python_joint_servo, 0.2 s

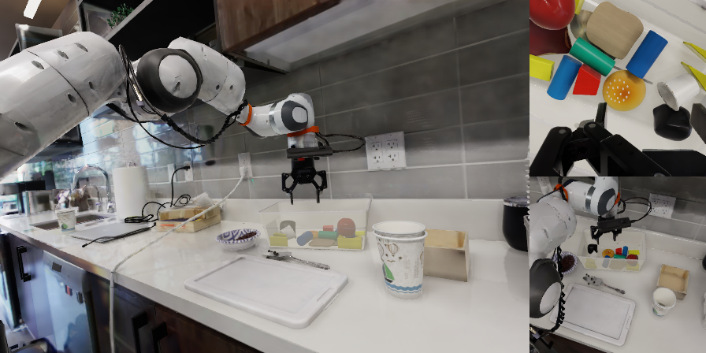R joints -9 50 3 -57 -1 105 -44, 763 -74 127, -3 2 -100, -61 80 3, 79. Camera 11 -502 268, 79 61 -5, 61 -79 -11
arm.servo_j([-0.155, 0.869, 0.048, -0.995, -0.026, 1.832, -0.760])
arm.gripper.move(0.079)

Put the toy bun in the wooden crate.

arm.servo_j([-0.175, 0.963, 0.087, -0.916, -0.046, 1.881, -0.989])
arm.gripper.move(0.080)
